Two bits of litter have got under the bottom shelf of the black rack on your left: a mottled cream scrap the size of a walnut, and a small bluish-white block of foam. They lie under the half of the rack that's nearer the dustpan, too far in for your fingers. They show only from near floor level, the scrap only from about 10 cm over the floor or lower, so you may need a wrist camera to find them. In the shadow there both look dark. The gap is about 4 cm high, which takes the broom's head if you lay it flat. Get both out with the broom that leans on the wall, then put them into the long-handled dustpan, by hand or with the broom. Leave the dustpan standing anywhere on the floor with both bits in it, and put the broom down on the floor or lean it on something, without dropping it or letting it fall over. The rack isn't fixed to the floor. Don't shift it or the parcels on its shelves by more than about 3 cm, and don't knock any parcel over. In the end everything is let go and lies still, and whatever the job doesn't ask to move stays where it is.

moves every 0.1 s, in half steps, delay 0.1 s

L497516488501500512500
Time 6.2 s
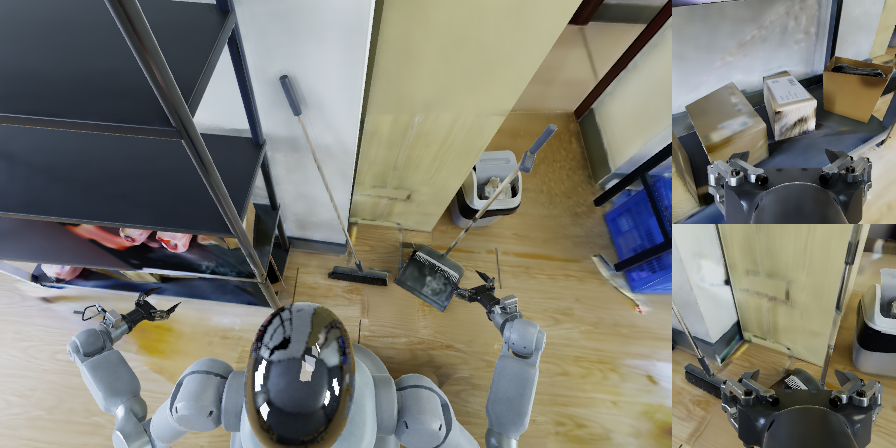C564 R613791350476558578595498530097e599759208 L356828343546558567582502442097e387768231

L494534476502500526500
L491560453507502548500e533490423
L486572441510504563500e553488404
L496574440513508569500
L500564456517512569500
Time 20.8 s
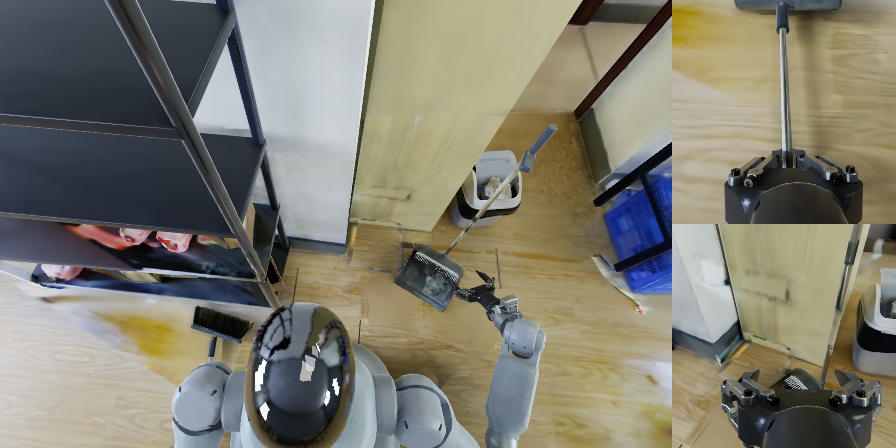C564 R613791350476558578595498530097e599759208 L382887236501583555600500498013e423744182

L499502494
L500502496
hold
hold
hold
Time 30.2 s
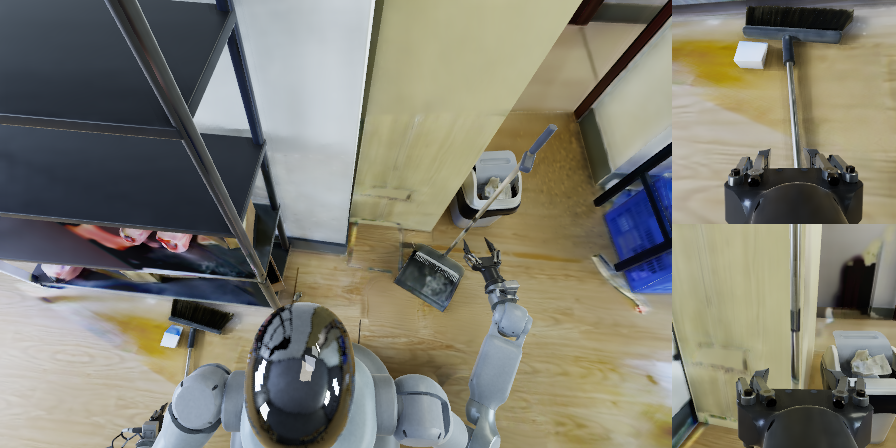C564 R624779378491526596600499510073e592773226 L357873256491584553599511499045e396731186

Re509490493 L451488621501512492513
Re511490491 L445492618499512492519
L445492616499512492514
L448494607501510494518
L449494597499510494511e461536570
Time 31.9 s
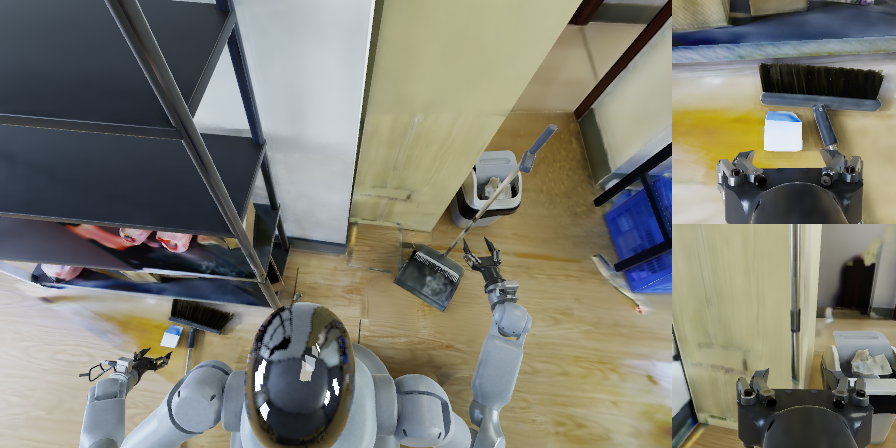C564 R624779379491526596600499510072e594771225 L339870299509584554599500484084e374741211

R496512547500500500484
R496518565500502500487
R494520567500500500480
R494522563498500500486
R498518544498500500488
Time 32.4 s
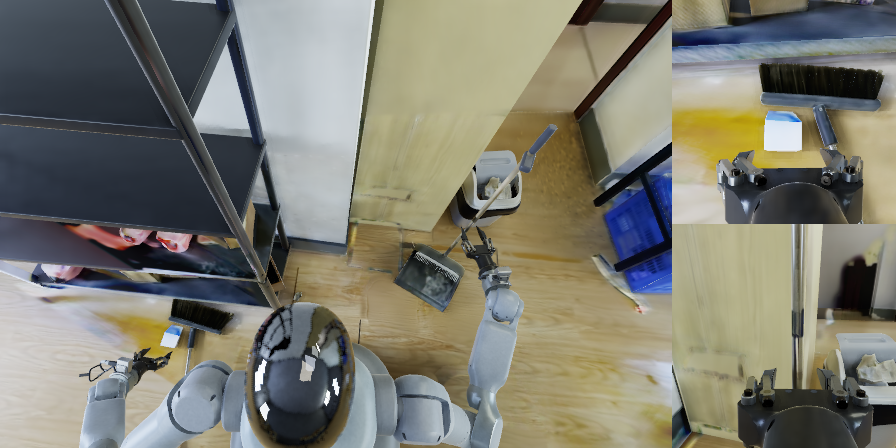C564 R623782392491525596600499509050e596773235 L339870299509584554599500484084e374741211

R497512528498500500494
R501508512500500500460
R502502504500500500460
R502502500500500500469e508494497
R500500500500500500486
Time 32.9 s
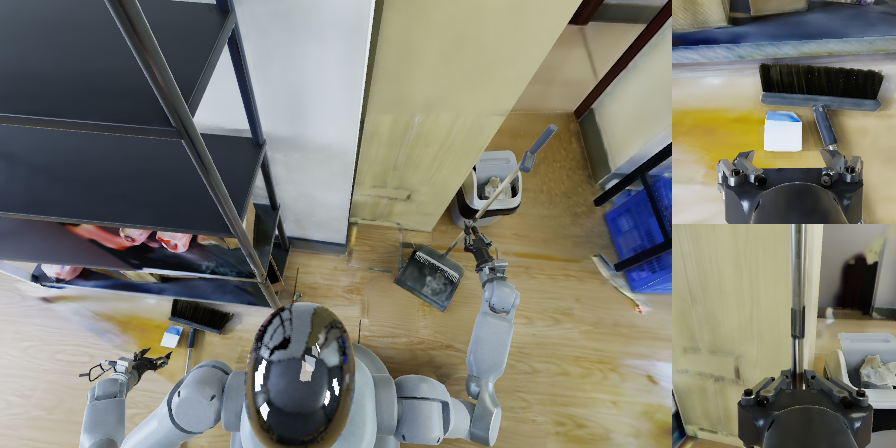C564 R623784397491526596600499509015e596773240 L339870299509584554599500484084e374741211

R500502500500500500486
R500502500500500500486
R500500500
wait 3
R500488500
R500476500
R462466484
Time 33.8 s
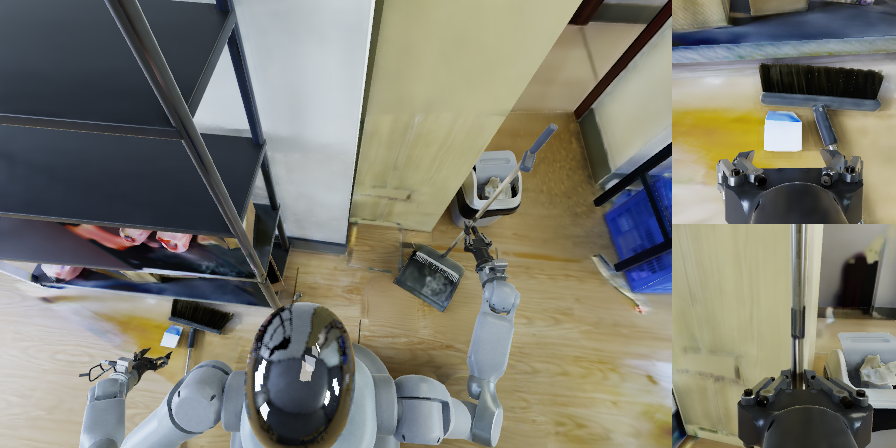C564 R622783397491526596600500510015e597772239 L339870299509584554599500484084e374741211

R427458469
R383462457504496500490
R367468453504494502490e464510437
R359476459504494500490e465508445
R354482470502494500490
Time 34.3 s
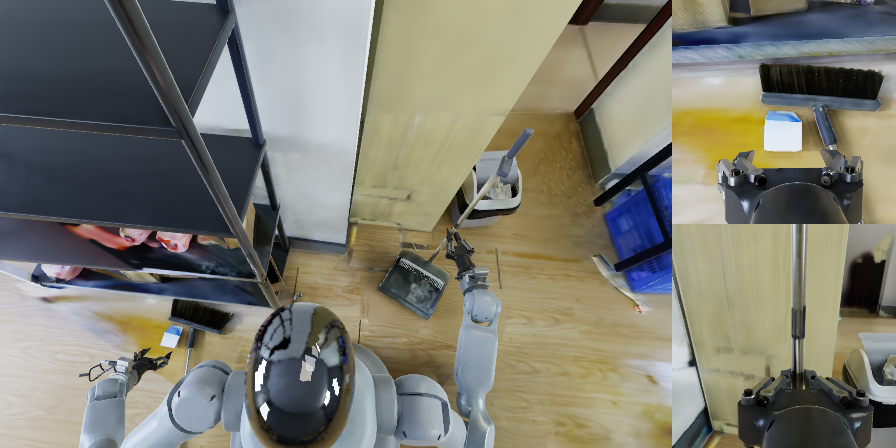C564 R601779387490527596599499510015e590775228 L339870299509584554599500484084e374741211

R351486478502494500490
R348486482504494502490
R346490489504494502490
R344492491502494502490e470514499
R345494493502494502490e473514507
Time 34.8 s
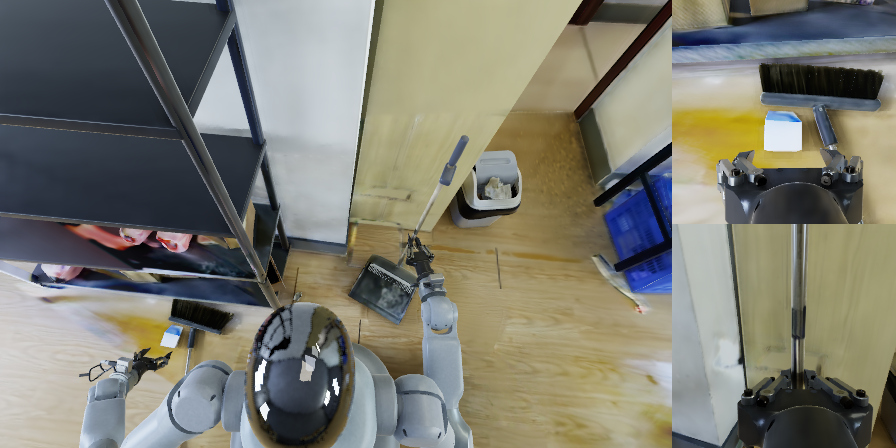C564 R566779383488527596599499513015e579779223 L339870299509584554599500484084e374741211

R343492493502494502490
R365496495502494502490
R383498497502494504490
R436508500e499504510
R472516501e518494504
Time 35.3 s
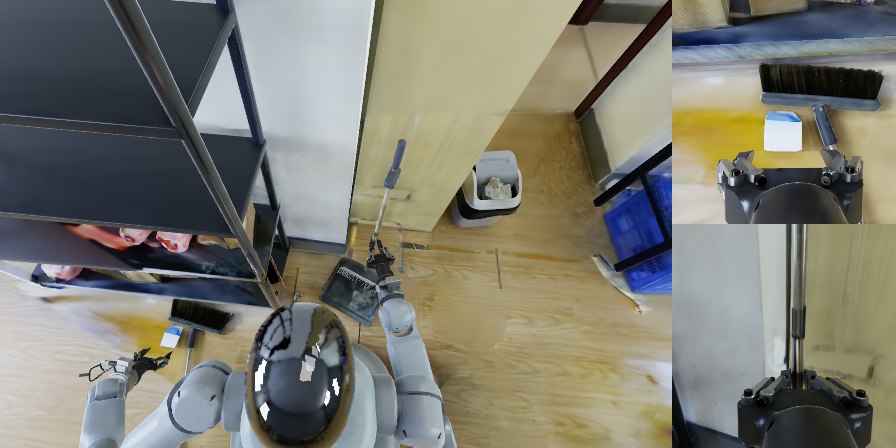C564 R536781381484527595599500516015e571783224 L339870299509584554599500484084e374741211

R498516500
R502508502
R502506500500500500539
R502504500500500498539
R502504500500500498533
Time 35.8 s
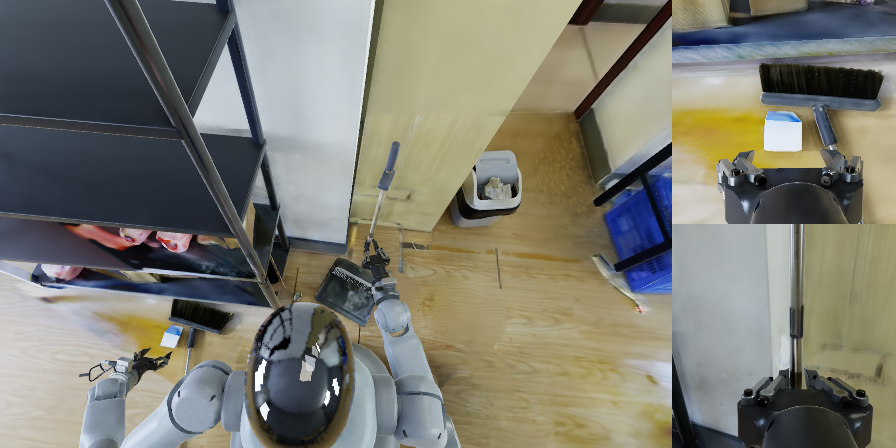C564 R534784381484526595599500517028e573782225 L339870299509584554599500484084e374741211

R500502500500500500515
hold
hold
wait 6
R504494480
R508488457
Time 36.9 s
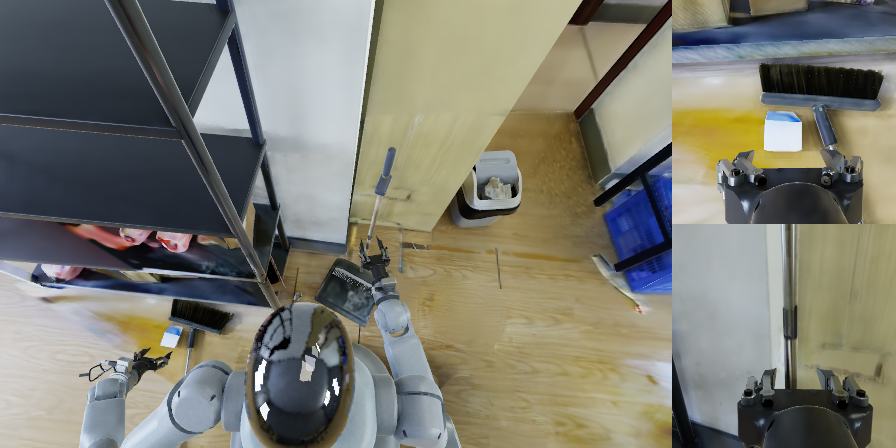C564 R534784381484526595599500517053e574781223 L339870299509584554599500484084e374741211

R509486425498498498500
R507486405498494496500
R478526420487480493500e565444450
R450568442477466488500e580456500
R435596456472458485500
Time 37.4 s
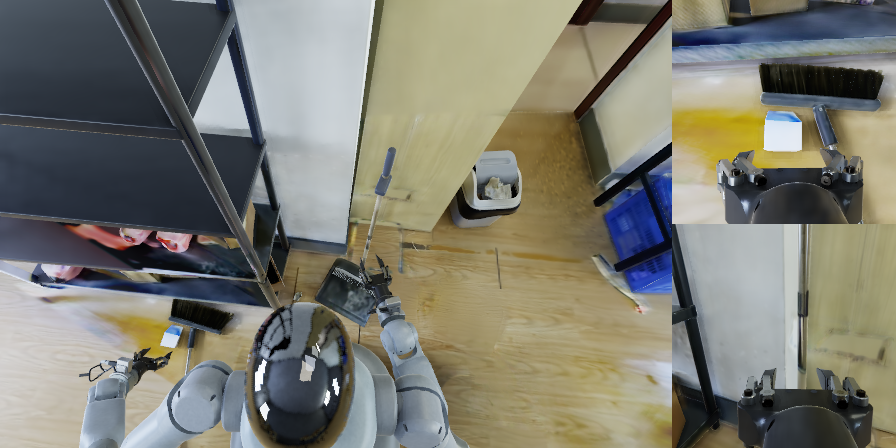C564 R531787363475533591596499526053e582772211 L339870299509584554599500484084e374741211

R432606460470458485500
R432612466472458485500
R431612468472458485500e559494591
R433616474474458482500e548498606
R429616477476458480500
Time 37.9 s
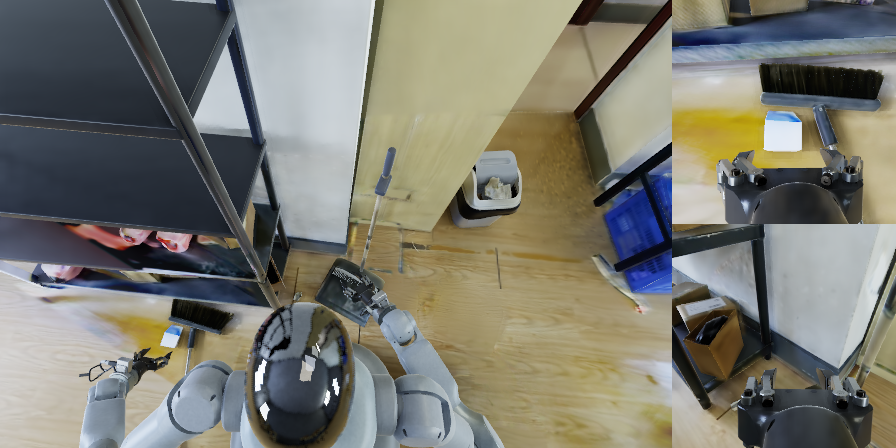C564 R513813354451557566580499560053e596770227 L339870299509584554599500484084e374741211

R432620482480458480500
R426618487482458480500
R427620495484460477505
R424618499486460479505e463514634
R422618505488458479506e449510636
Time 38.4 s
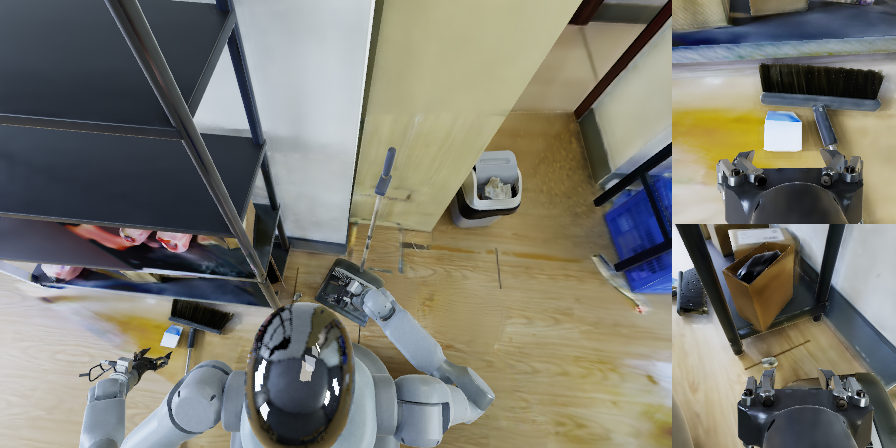C564 R495841351444575536553498585055e595773256 L339870299509584554599500484084e374741211

R426620507490458477500
R427610509492462479505
R430602507492464481500
R450574505494474484500
R470548505497484490500
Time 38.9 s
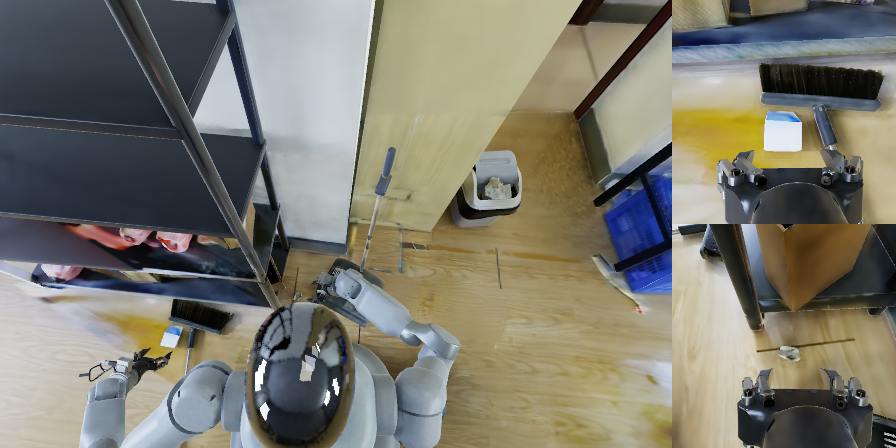C564 R478867354450586512521499598062e579775284 L339870299509584554599500484084e374741211

R488522501498492496500
R498508504
R500500504
hold
hold
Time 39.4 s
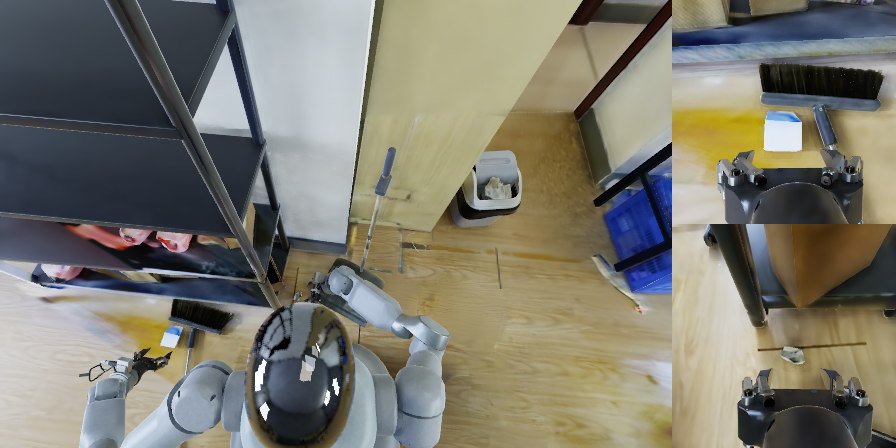C564 R475872354452587508516500599062e573775289 L339870299509584554599500484084e374742212

hold
R496506502 L501508506
R490516503500504500500 L501516512
R480532502500508500500 L502532524500504500500
R472544499500510500500 L501544532
R468550499500510500500 L499548536
R468550501500510500500 L499550532500502500500
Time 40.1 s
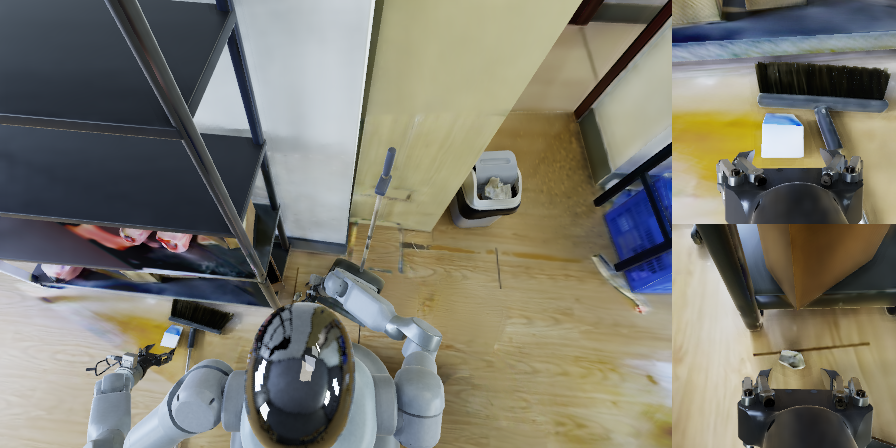C564 R471878355453587511521499598062e567777289 L340877304510584554598500483084e375748217

R470548501498510500500 L499546530
R472546501498508500500 L499544526498502502500
R478532500500506500500 L500532518
R486522499 L499522512
R494510499500502500460e493498507 L498512502500500500460
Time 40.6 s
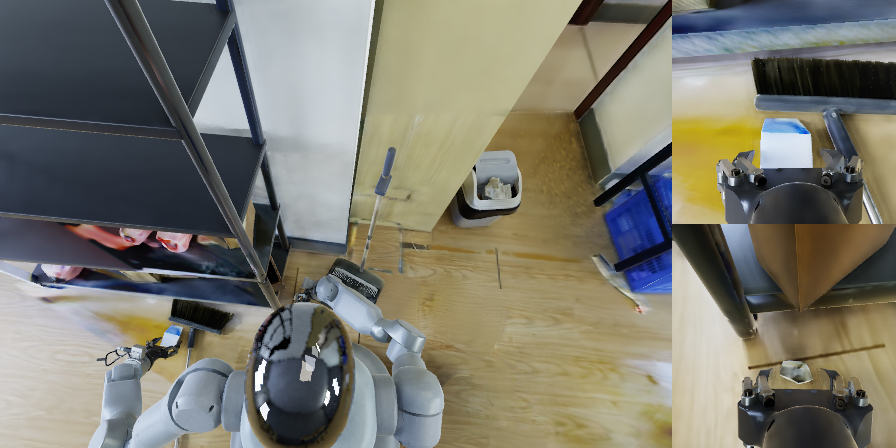C564 R465888355453587514527499596062e557780288 L340886311510584553598500481084e376756227

R500504502500502500460e501496508 L500504500500502500460
R504502502500500500460 L500502498500500500460
R504502502500502500466 L500502500500500500460
R504502502500502498470 L500502500500500500460
R504502502500500498470 L502502500500500500460
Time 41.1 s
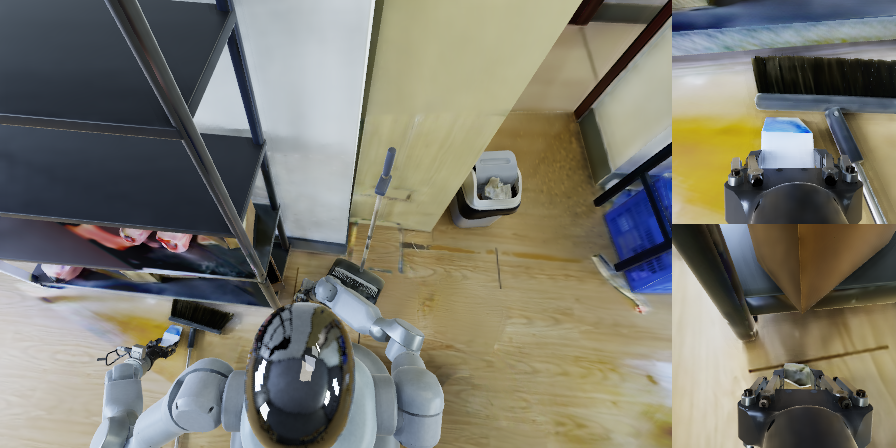C564 R464889355453587514528499596031e557780289 L340887312510584554598500480061e376757228

R500500500500500500470
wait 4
R502482500 L500486500
R504466500 L500474500
R508432501 L502446504500502498490
R512408501 L503426512
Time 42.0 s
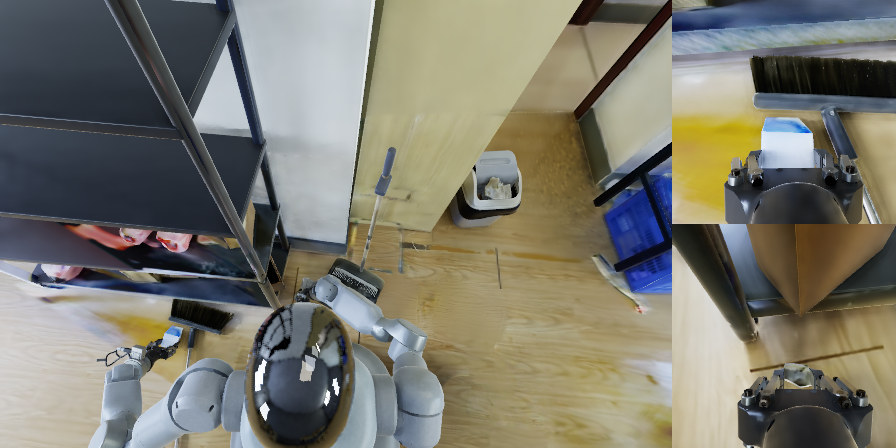C564 R465884354454588514528499596031e560779289 L340885310511584553598499481061e375755227

R526410503502516502490 L533432527497514490490
R540428502502530502490 L564450538492524481490
R567464488500548500490e609416564 L579456545488532475490
R601486486499562494490e599438527 L586460540483534471490
R629508467495578492490e582488452 L588458534483530473490
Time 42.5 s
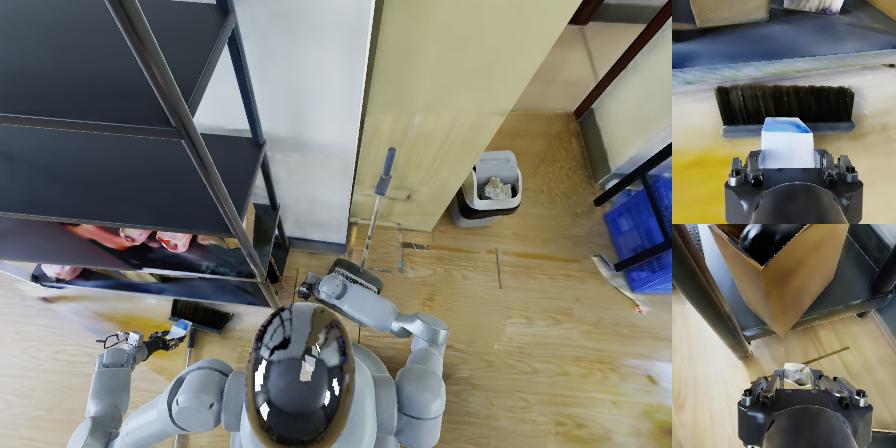C564 R470867357455586526549500587031e575773290 L354872316532585542592482464061e368747229

R629510465495582492490e555522408 L585458528486526477490
R606500474496578498490 L594460521488526479490
R587490488500572502490 L597456523490524479490
R580494498502566502490 L596456515490520481490e498504522
R574502497500562502490e497516452 L593454511490518483490e499504514
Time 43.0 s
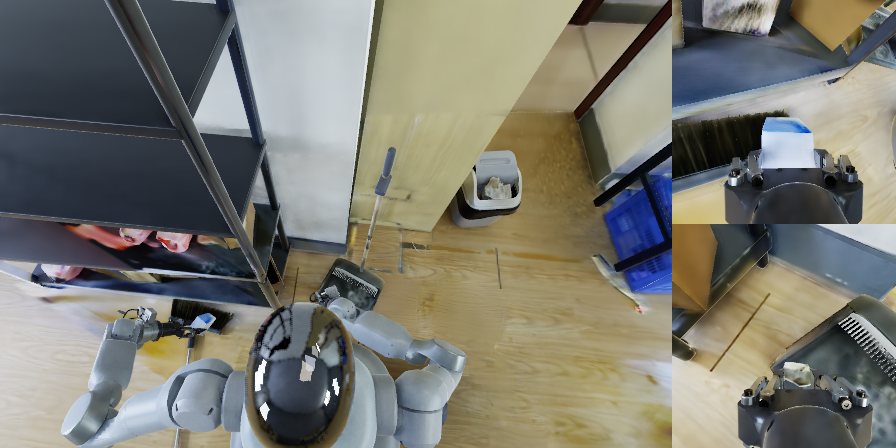C564 R498868352484588545593498537031e584777273 L378862320557580521576459449061e364745240

R553516509500546502490e493508487 L597452507492514483490
R536530517500530502490 L599452503494512484490
R520552522500516500490 L596450499494508484490
R509562529500508500490 L598450495495508486490
R499560532 L598450493495504486490
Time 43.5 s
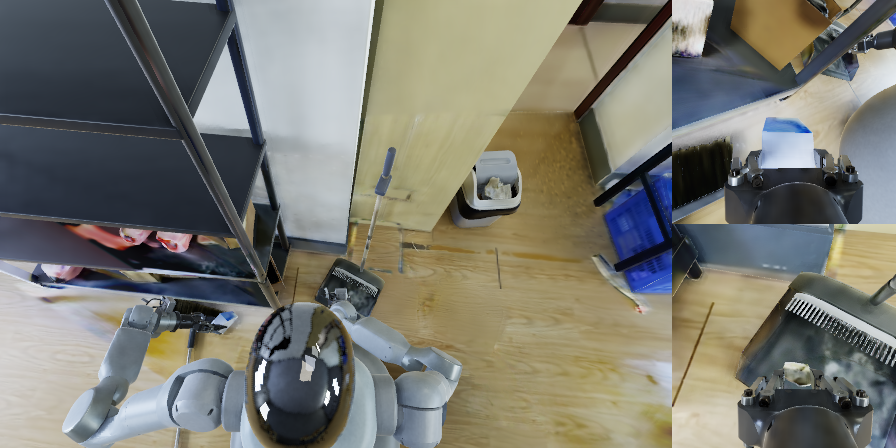C564 R509875355497587549600500507031e581780268 L402852320569572509564446446061e364746241

R499556532 L598448493495502488490
R498542522 L598450493495500488490e494484484
R501528514 L600450494497498490490e494484484
R499512508500500498524 L598454491497496492490
R499504506500500500524 L602452494499494492490
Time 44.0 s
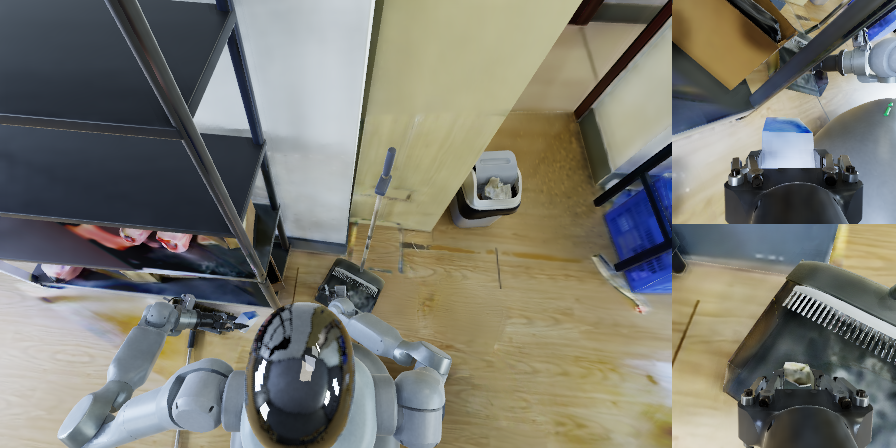C564 R509886360498587549600500506031e575781272 L425841318574566507560438450061e364744237

R496500502500498500521e503494512 L605456502501490494490
R500500502500498500507e505494514 L605460506501490494490e510504481
R504482498 L605464510504488496490e507504487
R505464489 L603474510506488499490
R502428480 L610480514508486501490
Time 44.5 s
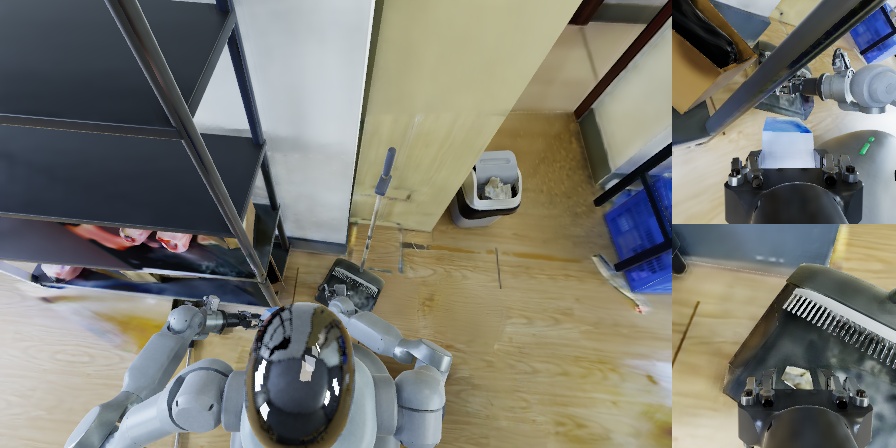C564 R509884360498587549600499507053e577780273 L450833320575564516564437456061e368748231

R505402471 L609486522508486503490e526534496
R527394469504498502500 L607492530511486505490e535546505
R551402467506496503500 L606498534513486505490
R591418459508494501500 L604508534515488507490
R611426459510492501500 L600514537515490509490e556562523
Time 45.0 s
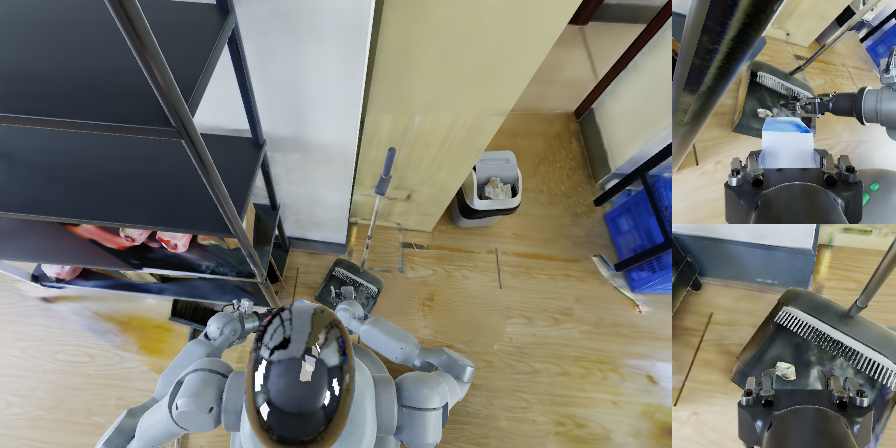C564 R516862353496586551600500508053e592774266 L475834327567567531573445460061e379760229

R625434462510492499500 L596524535513494511490e546556544
R627434468510492499500 L592534535513498513490
R630440475510492499500 L586548534512504517490
R637446479510492499500 L582556534510506519490e551550573
R641450486512492499500 L574564535510510521490e541540591
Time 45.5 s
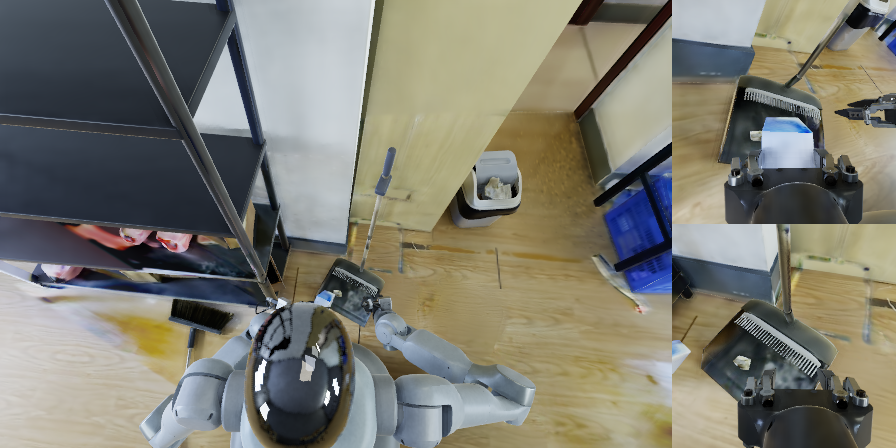C564 R544846345490581558599501516053e618749252 L498843337557570542581460456061e395776238

R648454490512492499500 L571570531510516523490
R640460493510492497500e541374462 L565578524509520527490
R636466495508494495500e527388469 L560584520507522529490
R599474501506496497500 L556588515509524533490e552516600
R568482501 L551588513509526535490e552508605
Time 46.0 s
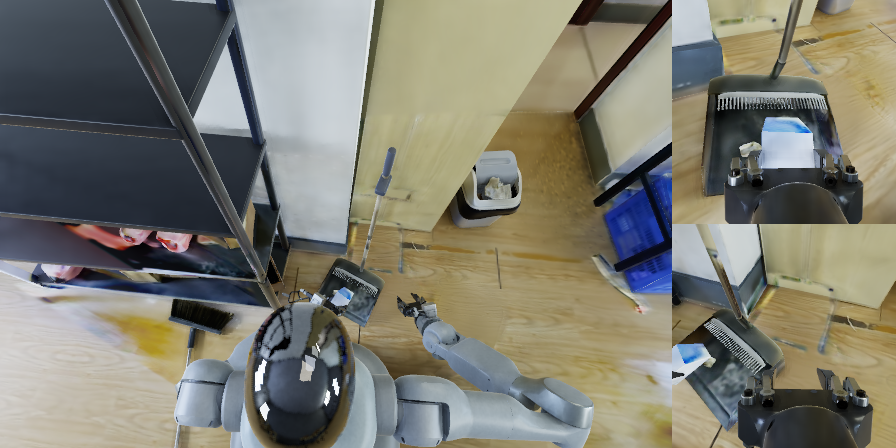C564 R574835344485575564597500523053e630720243 L516860344547579541579484441061e409784259

R530494497 L540580514506522525490
R512498499 L530570519504514518490
L516564523501504512490
L520554524e533494551
L514550523e523490554
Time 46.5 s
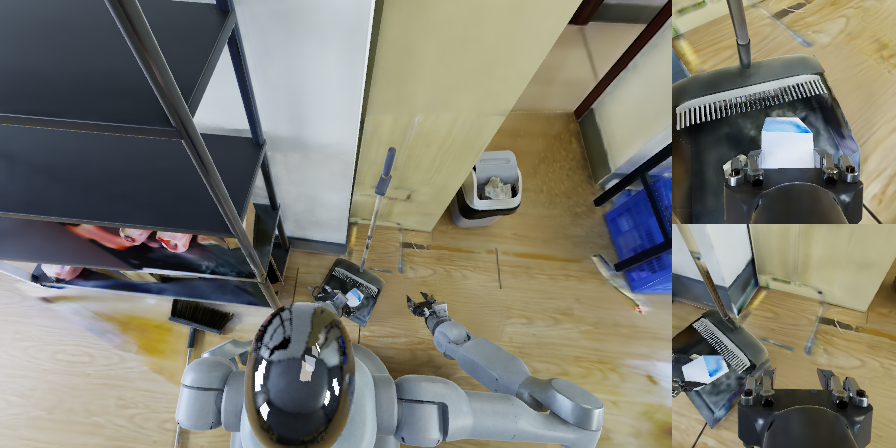C564 R580834344485575565597499524053e631714243 L526876348539584539572499430061e422786276

L507546527
L504534516
L501524510
L497512506500500500523e500494520
L498504504500500500523e496494517
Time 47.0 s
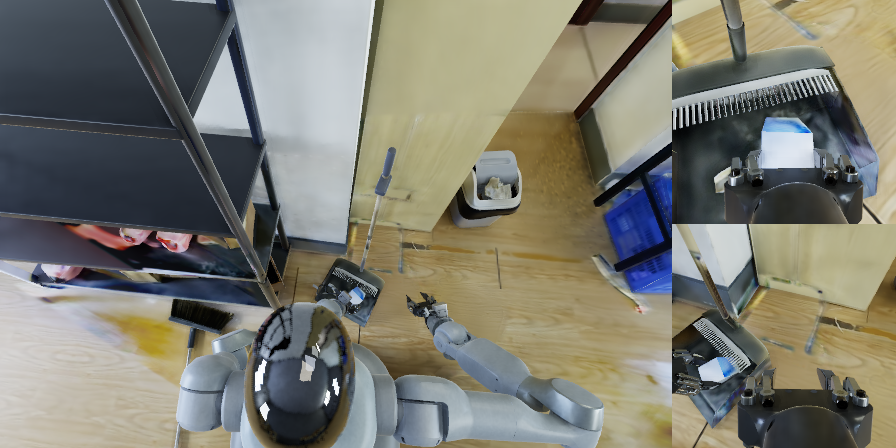C564 R580834344485575565597499523053e631714243 L529884352538584539572500430062e427784284

L492502505500500502519
L492504501500500500506
L492504501
L492504501
L494502501
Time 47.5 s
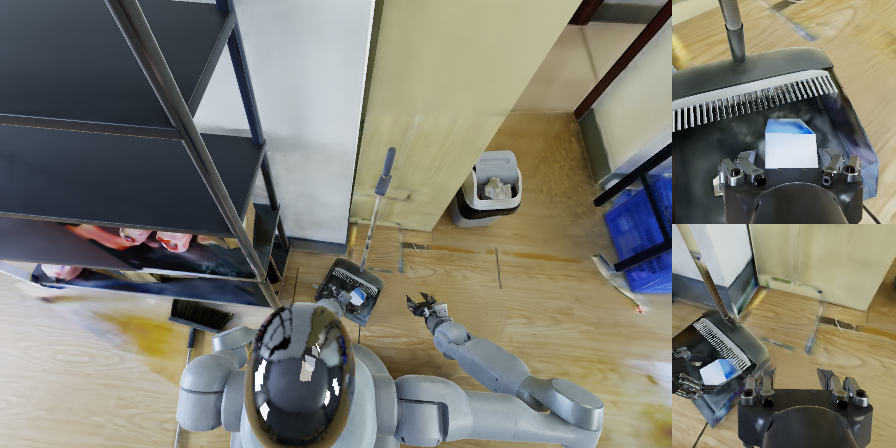C564 R580834344485575565597499523053e631714243 L529884353538584539571500430082e427784286

hold
hold
hold
hold
L495488494
L491476489
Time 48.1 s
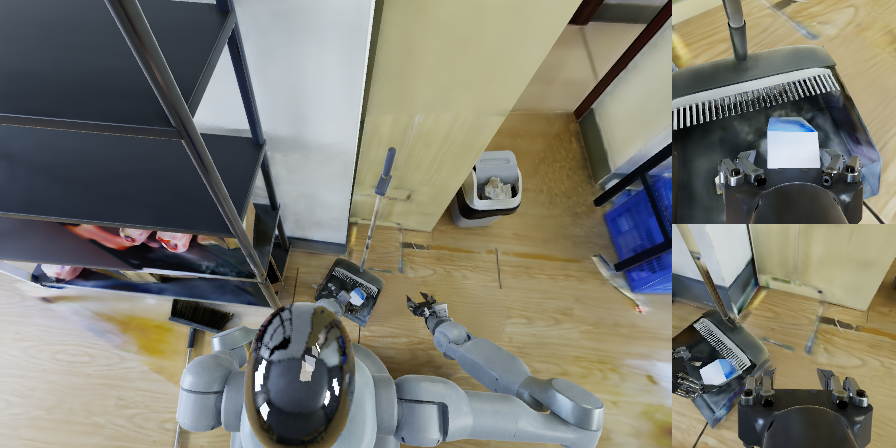C564 R580834344485575565597499523053e631714243 L528884353538584539571500430082e425783286

L480454484
L476434478e442486504
L475426486e439480514
L479426494
L488444499
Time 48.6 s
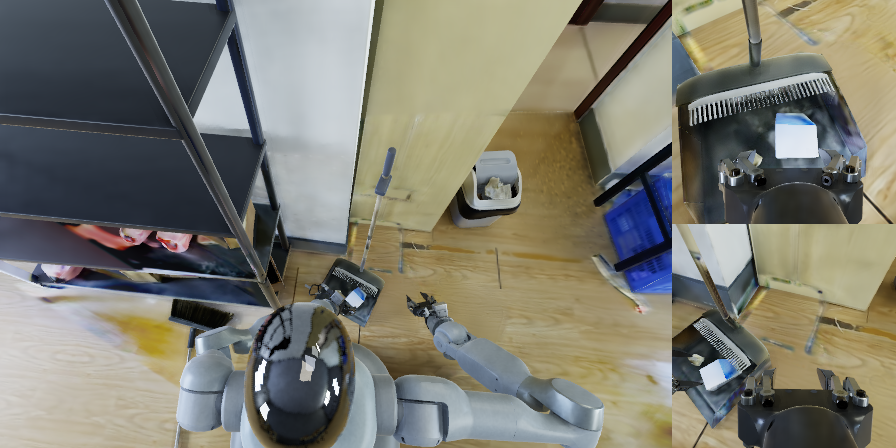C564 R580834344485575565597499523053e631714243 L521872349538584539572500430082e415781286

L492462501
L498482496e486486523
L498494498e492488523
hold
hold
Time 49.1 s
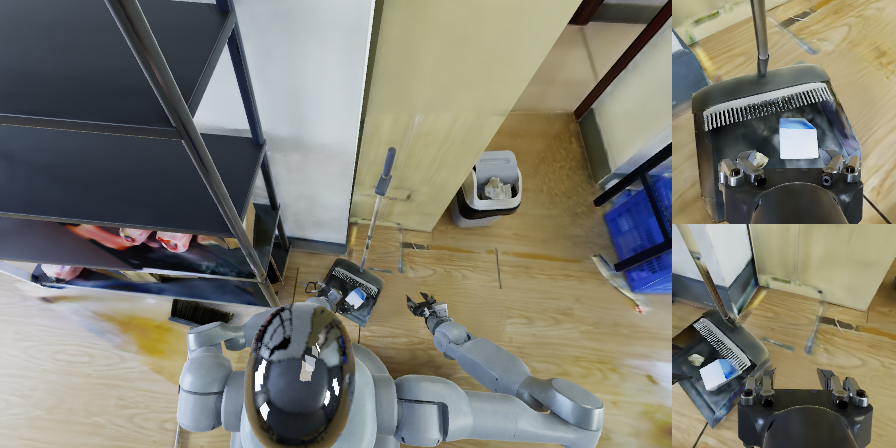C564 R580834344485575565597499523053e631714243 L520866349538584539572499430082e409778288

hold
hold
hold
hold
hold
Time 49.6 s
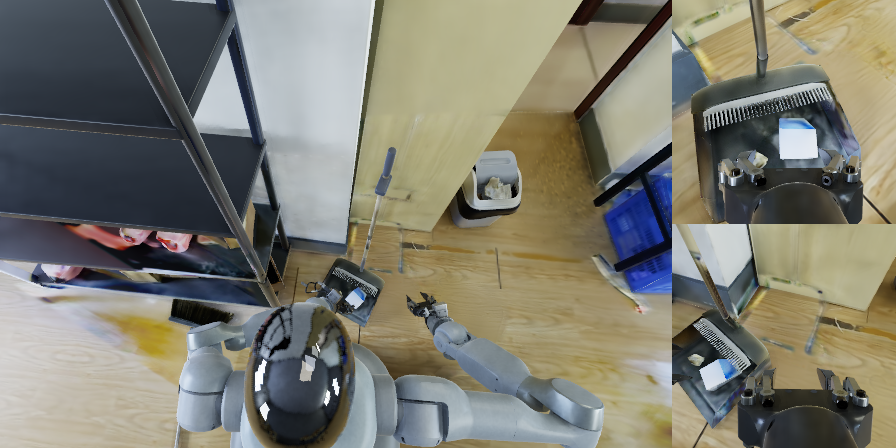C564 R580834344485575565597499523053e631714243 L520866349538584539571500430082e409778288

hold
hold
hold
hold
hold
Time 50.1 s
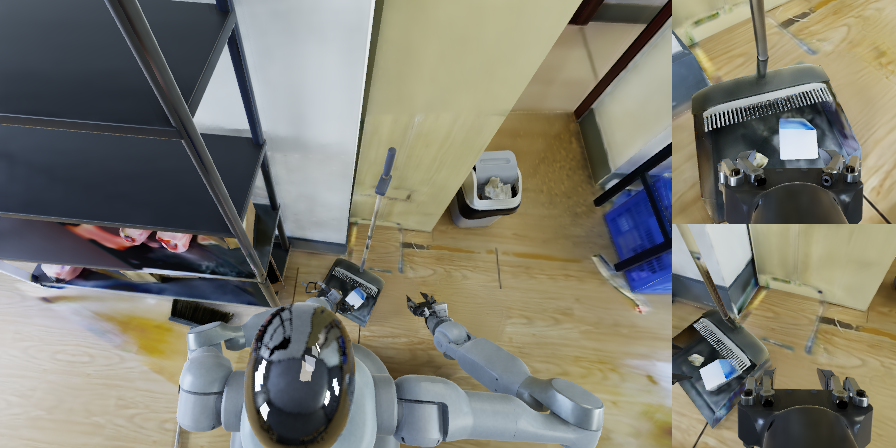C564 R580834344485575565597499523053e631714243 L520866349538584539571500430082e409778288

hold
hold
hold
hold
hold
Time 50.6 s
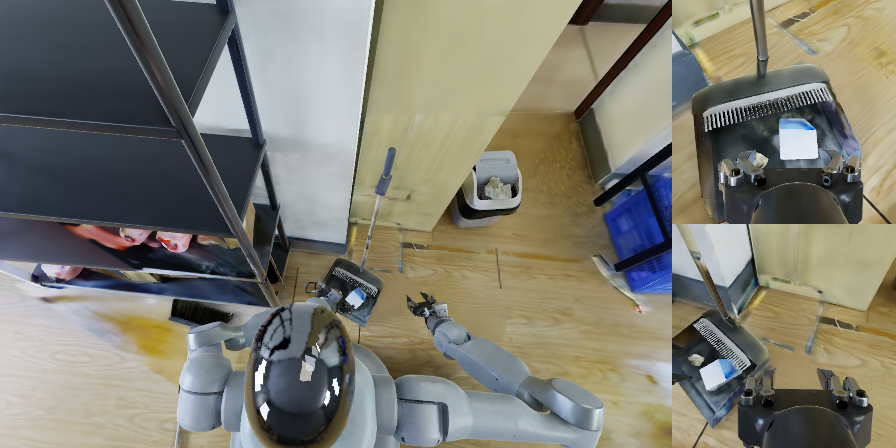C564 R580834344485575565597499523053e631714243 L520866349538584539571500430082e409778288

done
